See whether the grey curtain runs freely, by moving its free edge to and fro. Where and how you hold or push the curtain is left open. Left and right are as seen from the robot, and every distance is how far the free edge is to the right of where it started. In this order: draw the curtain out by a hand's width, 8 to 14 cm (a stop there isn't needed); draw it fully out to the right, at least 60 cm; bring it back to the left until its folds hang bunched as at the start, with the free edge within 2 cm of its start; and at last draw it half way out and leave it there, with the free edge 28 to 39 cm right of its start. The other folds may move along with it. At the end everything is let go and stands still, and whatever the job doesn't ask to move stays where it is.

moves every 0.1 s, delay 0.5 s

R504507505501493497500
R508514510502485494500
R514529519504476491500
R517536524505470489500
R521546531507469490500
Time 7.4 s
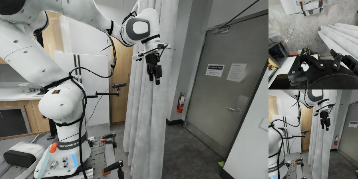C516 R526528386521598506479499598088e399463339

R523552534508471492500
R522555538507476495500
R520555539505481496500
R516552539504488497500
R515550537504493498500
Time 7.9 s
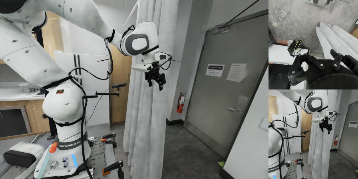C516 R532541394530593521442500582088e404462337

R511548535503496498500
R509544534504499497500
R505525520503500498500
R503522517504500497500
R502512512503500498500
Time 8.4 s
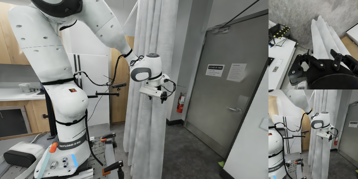C516 R540570414526588539417499556088e430459345

R501526519504502497500
R502519514502502498500
R500522518504502496500
R501514511503501497500
R500522517505502496500
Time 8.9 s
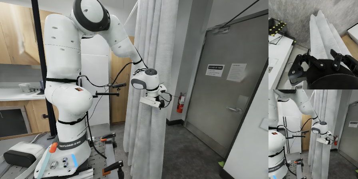C516 R543586426528585544416499554088e443462364

R498524519506502496500
R497527523508502494500
R498519515506502495500
R500510510505501496500
R500502504
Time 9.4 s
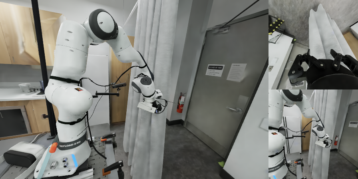C516 R542597434533581548417500556088e448467375

hold
hold
hold
hold
R506503507
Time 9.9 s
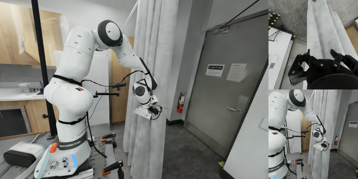C516 R541606442539574555419500558088e452472384

R513506513
R522510520
R525511523
R525507520
R522505515
R515503509
R511502506
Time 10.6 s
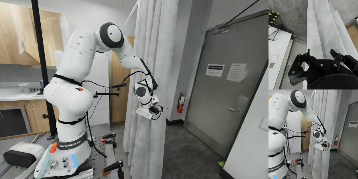C516 R544608445540573556419500558088e454475386

R505502503499501500460
R502501501499501500460
R499501501500500500460
R500500500500500500460
R501501500500500500460
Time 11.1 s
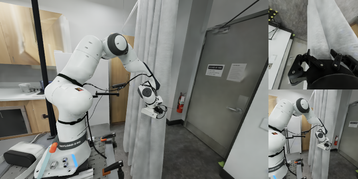C516 R555610454540573556419500558088e459482393

R500501500500500500460
R500501500500500500460
hold
hold
hold
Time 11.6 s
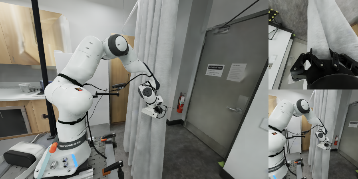C516 R555611454540574555419500559070e459483394

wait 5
R500500494
R499500488
R503500477
R507500470
R512500463
R514500460
R514500456
R515501454
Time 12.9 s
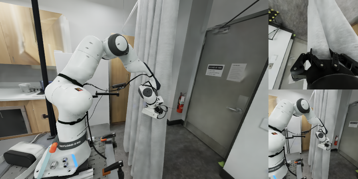C516 R556611451540573555419500559070e460482393

R516501450
R517501446
R519501441
R521501438
R523501436
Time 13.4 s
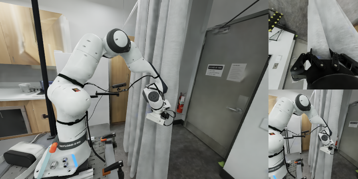C516 R564610431541573555420500559070e464480386

R524501436
R524501436
R524501436
R525501436
R525501436
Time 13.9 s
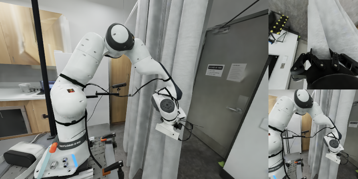C516 R576610401541573555420500559070e471479376

R525502436
R525502436
R525502435
R526502435
R525502438
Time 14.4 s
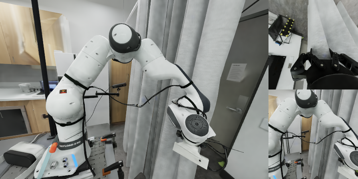C516 R589610366541573555420500560069e482485366

R524502440
R521503448
R519503453
R513503468
R509503479
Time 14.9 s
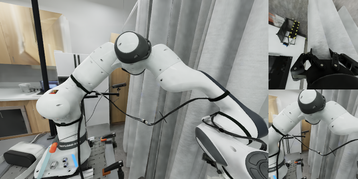C516 R603610331541573555420500560069e493496351

R500503502
R494503516
R485503536
R479503548
R473503560
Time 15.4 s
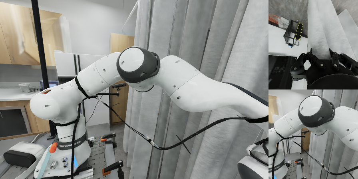C516 R613610307541572555420500560069e500508337

R471503565
R470503568
R470502568
R470502567
R469502567
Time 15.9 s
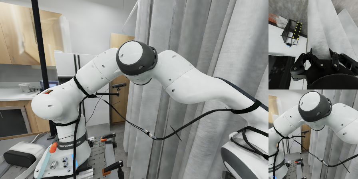C516 R609610320541573555419500559069e497502343

R469502567
R470502568
R471502567
R471501567
R470501566
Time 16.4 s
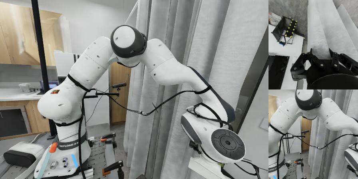C516 R595610355541573555419500559069e486487358

R470501566
R471501567
R472501567
R473501565
R473501564
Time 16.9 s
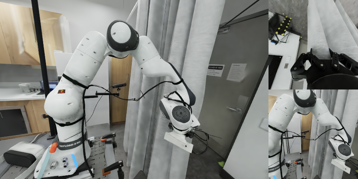C516 R581610390541573555419500559069e476480368

R475501560
R478500558
R482500548
R485500540
R490500527
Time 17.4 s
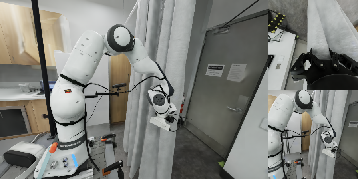C516 R566610424540573555419500559069e469478378

R493500518
R497500509
R498500505
R500500498
R502500492
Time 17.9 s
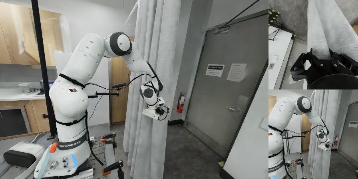C516 R556611449540574554419500559069e464481387

R508500476
R513500461
R518500447
R520500442
R522500437
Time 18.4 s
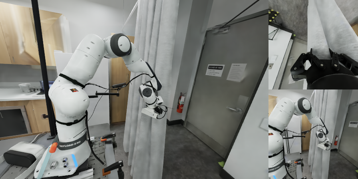C516 R555611452540573555419500559069e464481388

R523501434
R523501433
R522501435
R522501437
R522501439
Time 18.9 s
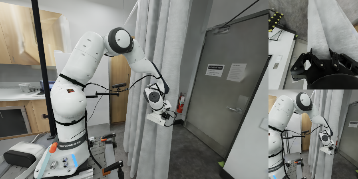C516 R565610429541573555420500559069e468479380

R520501447
R517501455
R511501472
R507501482
R502501494
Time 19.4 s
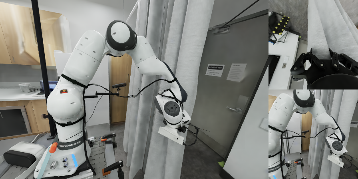C516 R578610394541573555420500559069e474479369

R499501499
R498501500
R498501500
R498501500
R498501500
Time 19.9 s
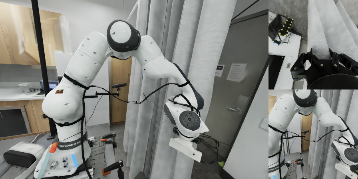C516 R586610376541573555420500559069e479481363

R498501500
R498501500
R497501500500499501520
R496501500500499501520
R487499493500499501520
R481494487500500500513
R470482479
R463475475
R467478478
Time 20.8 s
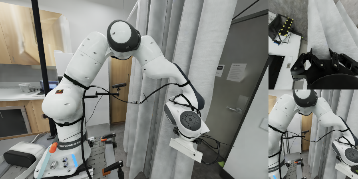C516 R586611376540573555419500559072e479480363

R476483484
R490493494
R497496500
R501497502
R500498501
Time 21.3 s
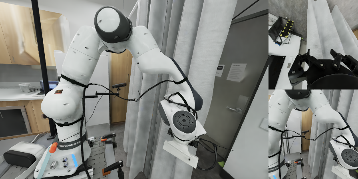C516 R573606366540573555419500559088e472474358

R500498501
R500498501
R500498501
hold
hold
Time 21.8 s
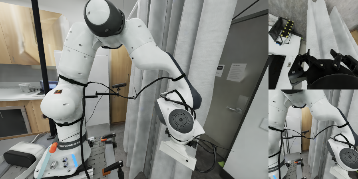C516 R569603363540573555419500559088e467470355

hold
hold
hold
hold
hold
hold
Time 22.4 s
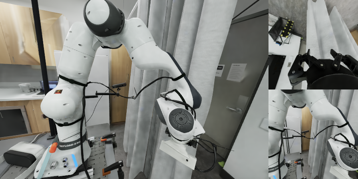C516 R569603363540573555419500559088e467470355

hold
hold
hold
hold
hold
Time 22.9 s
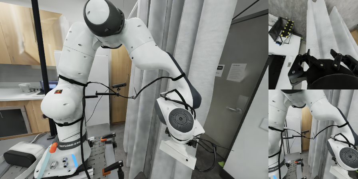C516 R569603363540573555419500559088e467470355

hold
hold
hold
hold
hold
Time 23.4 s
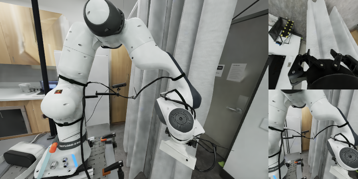C516 R569603363540573555419500559088e467470355

done
